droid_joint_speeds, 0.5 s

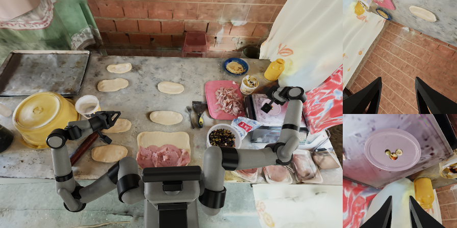R joints -34 76 -1 -75 -56 -61 -58, 456 -611 236, 34 -37 -86, 75 66 1, 20. L joints 23 62 84 -131 -10 -76 -36, 325 244 360, 67 -63 -39, 41 75 -52, 41. Camera -133 16 1102, 51 -3 -86, -5 -100 1

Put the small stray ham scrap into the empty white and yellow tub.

[-0.02, -0.03, 0.01, 0.03, -0.03, -0.03, 0.00, 0.76, -0.49, -0.21, -0.93, 0.00, -0.97, -0.26, 0.81, 0.54]
